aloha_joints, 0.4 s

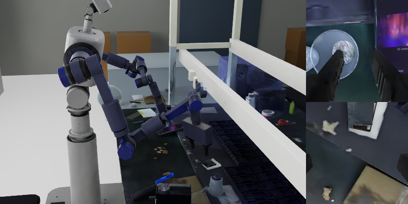R joints -60 84 100 -105 11 115 -35, 530 -358 99, 18 10 -98, 51 -86 1, 82. L joints 14 78 7 -100 -43 90 -90, 455 162 51, 34 12 -93, 0 -99 -13, 26. Camera 122 -1766 869, 12 93 -34, 99 -13 0
[0.240, 1.358, 0.118, -1.738, -0.755, 1.575, -1.572, 0.32, -1.042, 1.459, 1.737, -1.827, 0.199, 2.006, -0.617, 1.00]

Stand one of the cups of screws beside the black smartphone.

[0.258, 1.350, 0.135, -1.725, -0.734, 1.550, -1.572, 0.28, -1.042, 1.459, 1.737, -1.827, 0.199, 2.006, -0.617, 0.99]
